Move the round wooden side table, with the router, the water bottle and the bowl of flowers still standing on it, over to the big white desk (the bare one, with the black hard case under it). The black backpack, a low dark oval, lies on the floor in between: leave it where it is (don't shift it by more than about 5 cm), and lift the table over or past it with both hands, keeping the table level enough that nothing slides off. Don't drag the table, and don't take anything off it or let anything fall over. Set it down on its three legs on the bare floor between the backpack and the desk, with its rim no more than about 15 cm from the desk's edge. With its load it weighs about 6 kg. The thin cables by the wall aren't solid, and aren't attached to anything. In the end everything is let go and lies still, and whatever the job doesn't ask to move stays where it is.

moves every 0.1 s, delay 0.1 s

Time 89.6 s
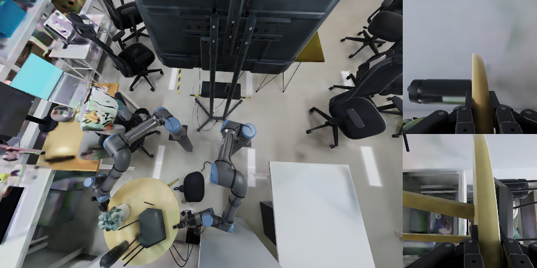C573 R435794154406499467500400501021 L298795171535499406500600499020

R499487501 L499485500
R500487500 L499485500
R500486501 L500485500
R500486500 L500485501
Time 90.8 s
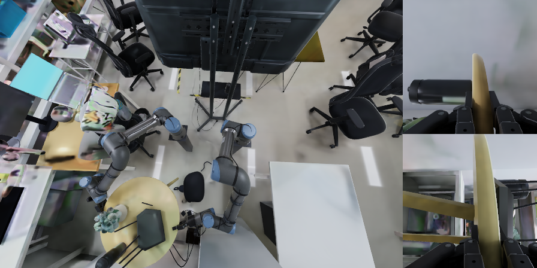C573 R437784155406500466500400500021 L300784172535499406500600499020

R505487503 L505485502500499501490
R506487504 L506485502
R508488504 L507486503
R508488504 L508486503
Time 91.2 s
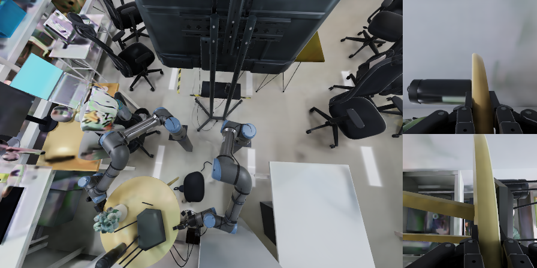C573 R439780157406500466500400500021 L302781173536500407500600500020

R509489505 L509487503
R509490505 L509488504
R509491506 L509489504
R509492505 L508490504
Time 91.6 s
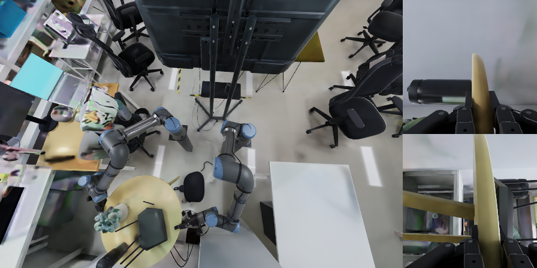C573 R442777159406500466500400500021 L305778175536500407500600500020

R507493504 L507492503
R506494503499499500490 L506493502499499500490
R504496501 L503494500
R502496501 L502494500
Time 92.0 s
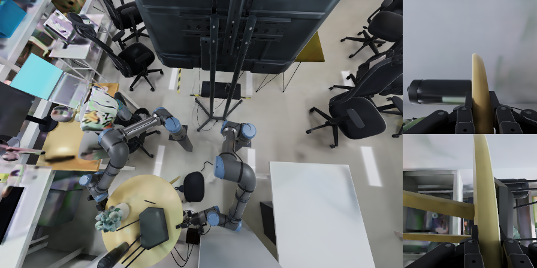C573 R445776161406500466500400500021 L307777176536500407500600500020

R501497499 L501495500
R500497499 L500495500
R500498499 L500496499
R500497499 L499495499
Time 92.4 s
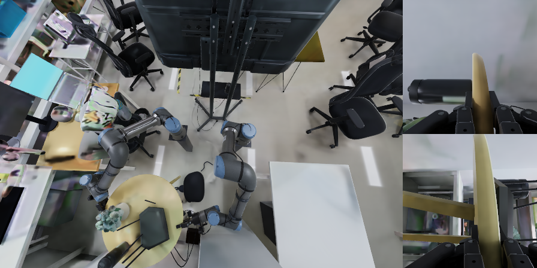C573 R445776161406500465500400500021 L308776176537500407501600500020

R500497499 L499495499
R500497499 L499495499
R500498499 L499496499
R500498499 L499496499
R500498499 L499496499
R500498499 L499496499
R500498499 L499496500
R500498499 L499496500
R500498499 L499496500
R500498499 L500496500
R500498499 L500496500
R501497500 L501496500
R502497501 L501495500
R505496503 L504494502
R507495503 L506493502
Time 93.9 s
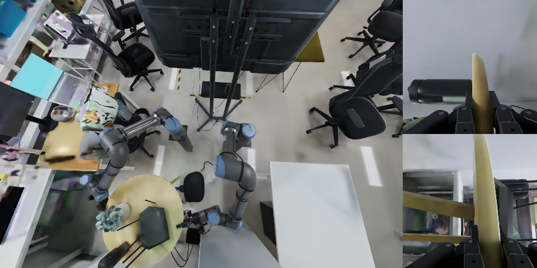C573 R446776161406500465500400500021 L308776176537500407501600500020

R509495505 L509493504
R511495506 L510493504
R512496508500499501490 L511494506
R513496508 L512494505499499501490
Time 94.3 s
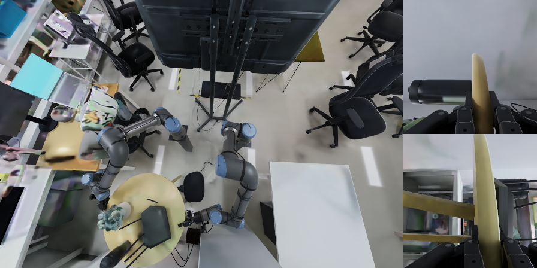C573 R449775164406500465500400500021 L312776178537500407501600500020

R514496508 L513494506
R515496508 L514495506
R515497509499499500490 L514495506
R514498509 L513496506499499501490
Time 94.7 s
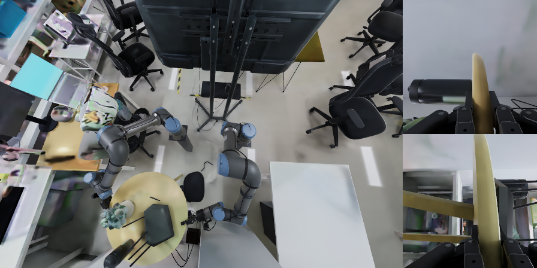C573 R454775167407500464501400500021 L317775181538500407500600500020

R515498509 L514496506
R515498509 L514496506
R516498510 L515496506
R515499510499499500490 L514496506500499501490
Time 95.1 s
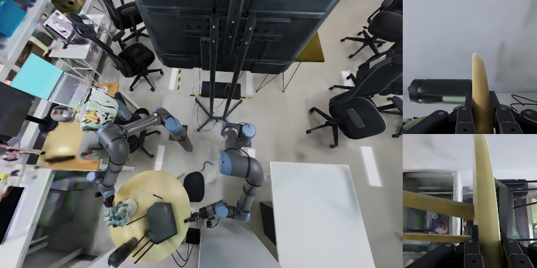C573 R460775171407500464500400500021 L322775183538499408500600499020

R516499510 L514497506
R515499509 L514498506
R516499509499499500490 L515498507
R516500510 L515498506499499500490
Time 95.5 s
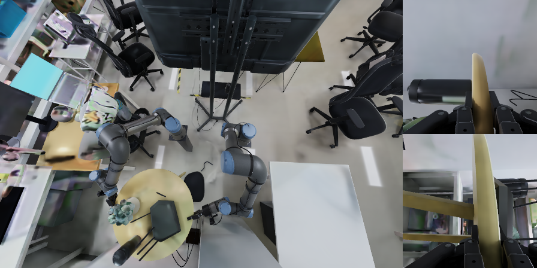C573 R465775175407500463500400500021 L327776185539500408500600500020

R516500511500498500490 L515498506
R516500510 L515498506
R516500510 L515498506
R517501510 L515498505499499501490
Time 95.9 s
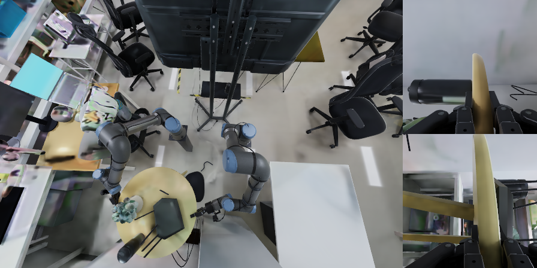C573 R471775179408500461500400500021 L333776188540500408501600500020

R517501511499499500490 L515498505
R516501510 L515498506499498501490
R517500510 L516498506
R517500510500499500490 L516498506
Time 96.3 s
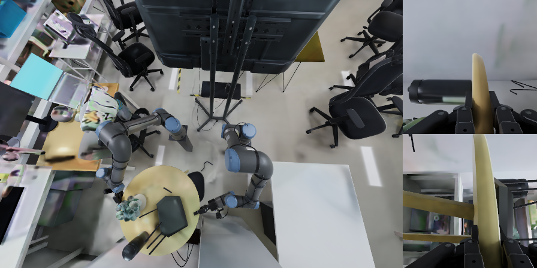C573 R477776183408500460500400500021 L339777190542500409500600500020

R517500511 L516498506
R516501511500498500490 L515498505500499500490
R517501511 L515498505
R517501511 L516499505499498501490
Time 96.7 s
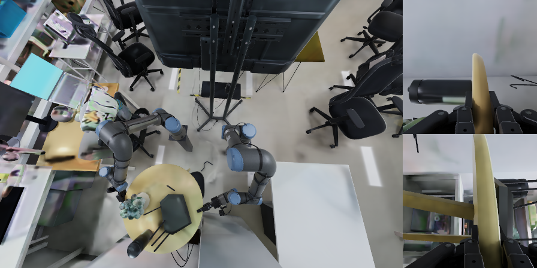C573 R483776187409500459500400500021 L345777192543500409500600500020

R518500510499499500490 L516499506
R517501510 L516498505499498501490
R518501510500498500490 L516498505
R517501510 L516498504
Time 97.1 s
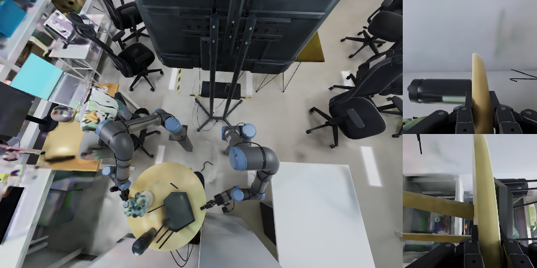C573 R489777191409500458500400500021 L351777195544500410500600500020

R518500511500498500490 L516498505
R517500511 L516497504499499501490
R518500512500498500490 L517498504
R518501511 L517498504499498500490
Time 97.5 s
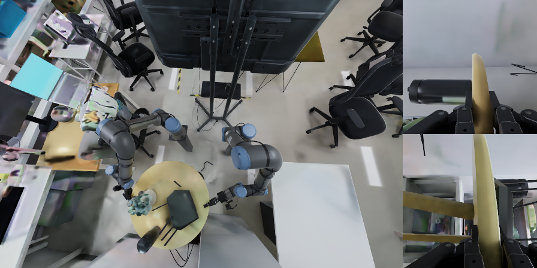C573 R495777195410500456500400500021 L357778197545500411500600500020

R518501511500498500490 L517498504
R518500511 L517498504499498500490
R518500511500498500490 L517498503
R518500511 L517498503500498501490
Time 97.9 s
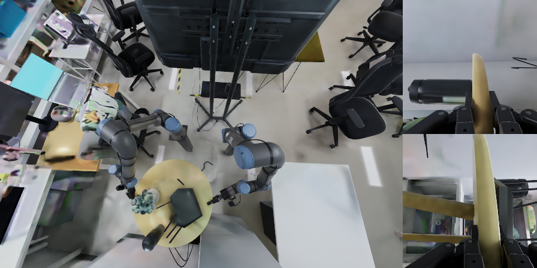C573 R502777199411500455500400500021 L363778198547499412501600500020

R518501511500498500490 L517497503
R518501511 L517498503500498501490
R518500511500498500490 L518498503
R518500511 L517498502499498500490
